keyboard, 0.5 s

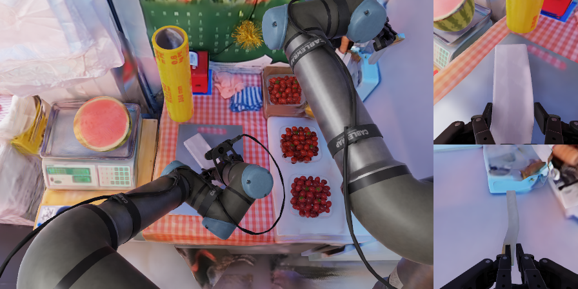R 477 593 600, 83 56 9, -1 -15 99, 12. L 11 928 364, -33 82 47, 82 0 57, 65. Camera 1147, 2 90 43, 100 -3 0

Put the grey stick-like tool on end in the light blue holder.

R> d4 f62 s2 l2 x12 L> f18 x40
